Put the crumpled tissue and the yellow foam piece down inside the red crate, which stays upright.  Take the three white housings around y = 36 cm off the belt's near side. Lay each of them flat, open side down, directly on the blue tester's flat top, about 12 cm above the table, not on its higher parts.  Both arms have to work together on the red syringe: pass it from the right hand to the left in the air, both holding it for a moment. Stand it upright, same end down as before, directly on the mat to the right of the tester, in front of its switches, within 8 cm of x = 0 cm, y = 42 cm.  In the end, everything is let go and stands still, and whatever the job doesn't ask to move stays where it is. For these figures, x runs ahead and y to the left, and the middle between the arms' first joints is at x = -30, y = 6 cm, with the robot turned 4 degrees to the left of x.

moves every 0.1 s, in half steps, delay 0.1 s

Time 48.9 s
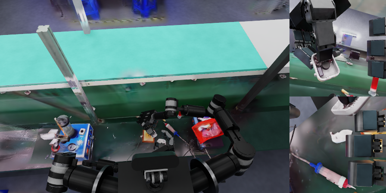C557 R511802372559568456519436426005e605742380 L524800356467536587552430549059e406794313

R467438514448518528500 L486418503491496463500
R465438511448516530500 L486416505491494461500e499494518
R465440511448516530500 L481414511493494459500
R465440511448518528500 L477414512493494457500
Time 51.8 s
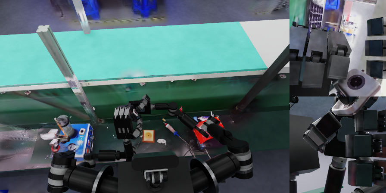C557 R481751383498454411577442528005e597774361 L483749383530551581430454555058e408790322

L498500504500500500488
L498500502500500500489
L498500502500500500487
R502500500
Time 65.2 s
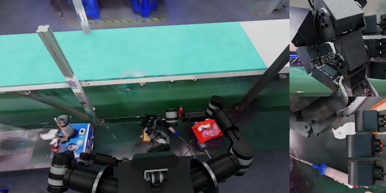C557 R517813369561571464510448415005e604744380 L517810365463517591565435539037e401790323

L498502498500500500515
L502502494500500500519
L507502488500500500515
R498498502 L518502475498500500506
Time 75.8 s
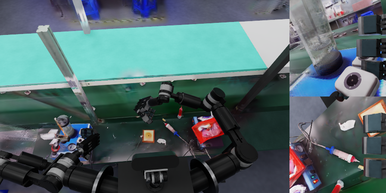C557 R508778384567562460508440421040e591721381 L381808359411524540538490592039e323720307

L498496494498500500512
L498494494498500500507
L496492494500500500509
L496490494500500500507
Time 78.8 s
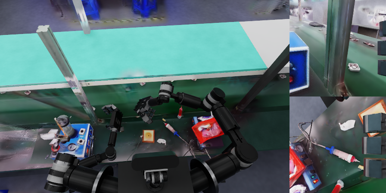C557 R508778384567562460508440421040e591721381 L424818406412547501475451584084e386794306

L506536607489464483500e596478602
L474530602485462483500e578466602
L450524596483460485500
L428518581481458485500
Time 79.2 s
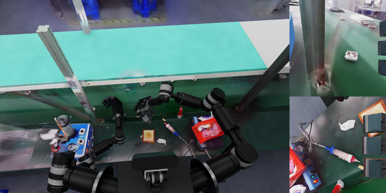C557 R508778384567562460508440421040e591721381 L421825425420555476451463578084e402790323

L412510569481458487500
L405504557483462489500
L404500549483466491500
L427500535487476493500
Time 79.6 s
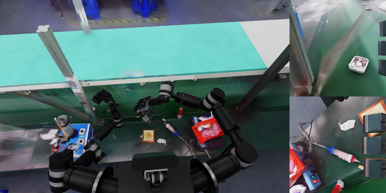C557 R508778384567562460508440421040e591721381 L399828439438555444425479562084e410778341

L450498524492484495500
L477498512496492498500
L494498504
hold
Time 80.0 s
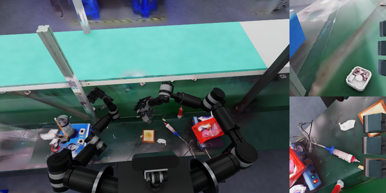C557 R508778384567562460508440421040e591721381 L393828442444554437420484557084e412771348

hold
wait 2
L488504499
L476508498
L456518495
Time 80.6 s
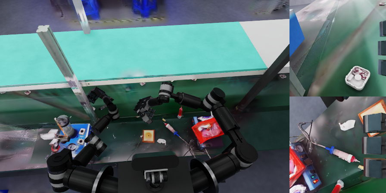C557 R508778384567562460508440421040e591721381 L392828442444555438420484558084e411772347

L446526494
L452532494
L464534495500500498500
L480530496
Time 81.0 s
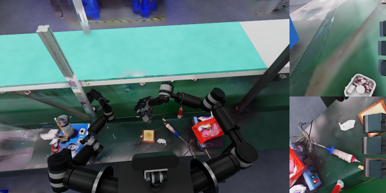C557 R508778384567562460508440421040e591721381 L383833441444555438420484557084e405774346

L492526497
L502516496
L509508493
L513504489
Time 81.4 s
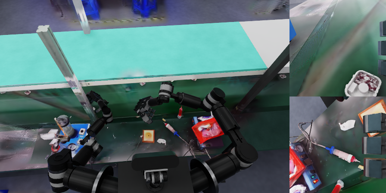C557 R508778384567562460508440421040e591721381 L381838440445555437419484557084e405775345

L515502485
L517502481
L517502481
L517502481
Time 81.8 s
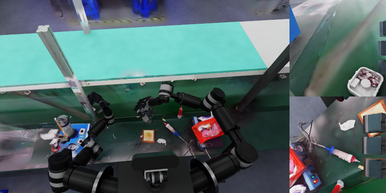C557 R508778384567562460508440421040e591721381 L385838437444555438420484557084e405777342

L517502481
L517502483
L515500485
L511492489
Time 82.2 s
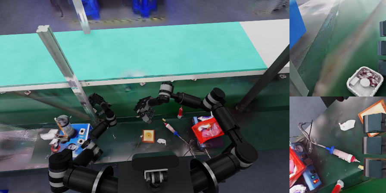C557 R508778384567562460508440421040e591721381 L388838434444555438420484558084e405779340

L507486492
L504476498502494498500
L506466502504490496500
L511464511507484492500
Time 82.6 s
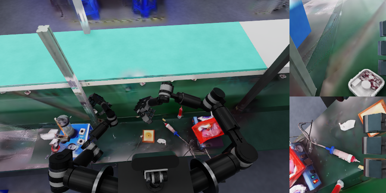C557 R508778384567562460508440421040e591721381 L389835433447556436418484555084e406779340

L515466517509478491500
L513474517507478490500
L511482517507482492500
L507492511504490496500
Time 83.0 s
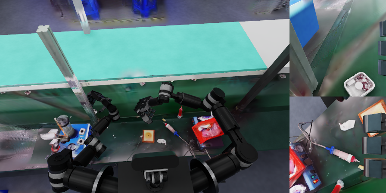C557 R508778384567562460508440421040e591721381 L392828436462563433409488540084e411773346

L502496504
hold
hold
hold
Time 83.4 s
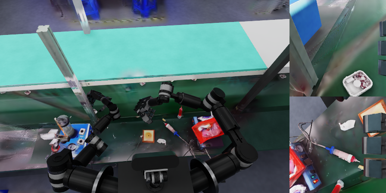C557 R508778384567562460508440421040e591721381 L393828437463564433409488539084e412772347

L490508495
L479514492
L467526489498500500495
L461534489498502500495
L469538490
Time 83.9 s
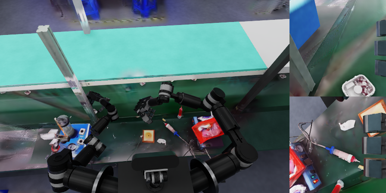C557 R508778384567562460508440421040e591721381 L387832435462563433409488540079e409774346

L477538492
L488530497
L496524500
L498516504500500500488
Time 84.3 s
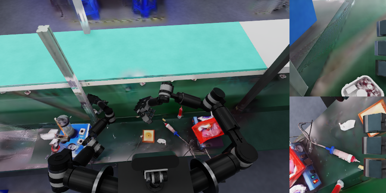C557 R508778384567562460508440421040e591721381 L383838434462563432409488540078e407775344

L498512504500500498489
L498510504498500500494
L496508504500500500490
L498504502500500500490
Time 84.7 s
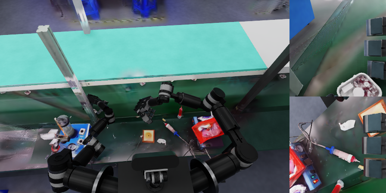C557 R508778384567562460508440421040e591721381 L383841435462563432409488540056e408774346

L500502500500500498487
L502490500
L504482498
L508466495
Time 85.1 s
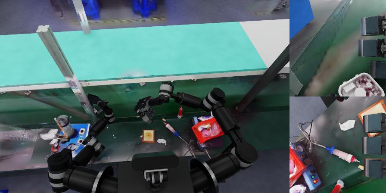C557 R508778384567562460508440421040e591721381 L383840435462564433409489540043e408775345

L511456491
L513462491
L511470491
L506484494
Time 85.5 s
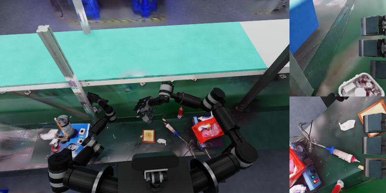C557 R508778384567562460508440421040e591721381 L386831434462564433409489540043e406776344

L500496498
hold
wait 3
L522496498502508504500
L540494495503514510500
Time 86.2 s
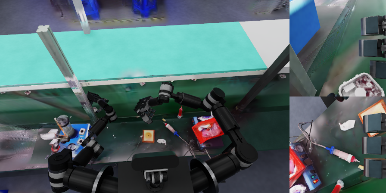C557 R508778384567562460508440421040e591721381 L386830433462564433409488541043e406777343

L573490490505526516500
L597484487506538521500
L612484479506544523500
L616486473506546523500
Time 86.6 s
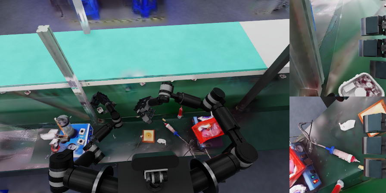C557 R508778384567562460508440421040e591721381 L405827430437558448425474561043e409783335

L617486465506548521500
L614486457504548522500
L609492444502546520500
L603494436503544518500e481522456
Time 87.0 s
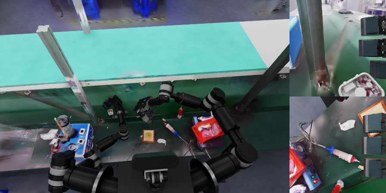C557 R508778384567562460508440421040e591721381 L429823422416548476456462581043e409789324

R500502500 L596496425503542516500e475520458
L588496419503542516500
R500502500 L583500410501540512500
R500504500 L580500404499538510500
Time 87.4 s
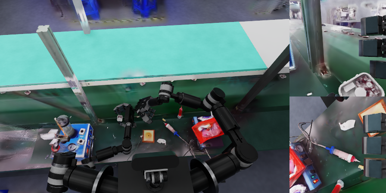C557 R508778384567562460508440420040e591721381 L447822408408539501483457589043e405793315

R500504498 L572502399501536510500
R500504498 L568504397501534510500
R500506498 L562504394501534508500
R500506498 L562504392502534506500
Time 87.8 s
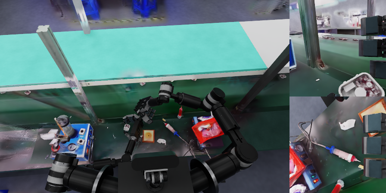C557 R509779384568562460507440420040e591722381 L464822384410531529513456589043e400796304

R500508498 L558504392502532506500e480504468
R500508498498500498500 L559504390502530504500e484502473
R500512496 L556502392504530504500
R500516496 L560500392504532502500
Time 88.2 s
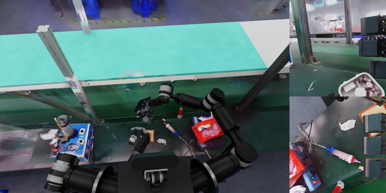C557 R509781384568561459507440421040e591723381 L475823365416528547532455584043e397797298

R501522492498502500500 L568496403506536498500
R501528490496504498500 L575492411508538499500
R503542488 L584482448512538495500
R501554484496504498500 L594474481513540491500
